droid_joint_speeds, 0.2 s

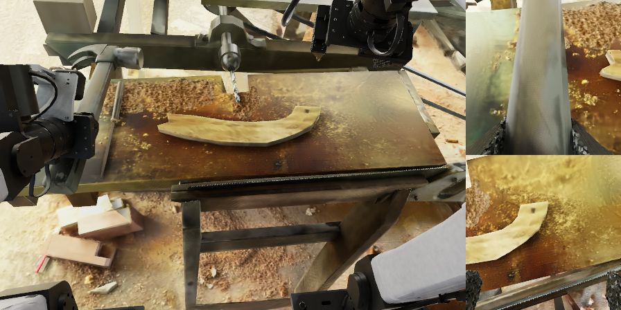R joints 2 86 87 -67 7 15, 343 -227 234, 40 -10 -91, -26 -97 0, 89. L joints 4 62 29 -9 8 8, 317 218 122, 75 -9 -66, -14 -99 -1, 38. Camera -68 3 569, 57 -7 -82, -8 -100 3

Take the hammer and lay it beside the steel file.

[0.00, 0.00, 0.00, 0.00, 0.00, 0.00, 0.05, 0.35, 0.29, 0.05, 0.17, 0.12, 0.13, 1.00]
